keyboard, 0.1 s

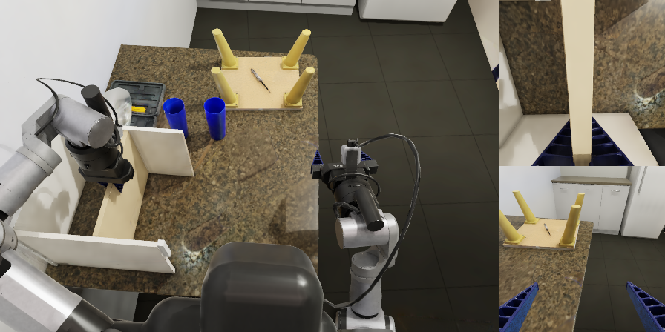R 246 870 543, -7 28 96, 100 -3 8, 103. L -330 864 421, 0 100 0, 100 0 -8, 12. Camera 1051, 1 87 49, 100 -1 0

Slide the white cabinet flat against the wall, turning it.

L> a3 x6
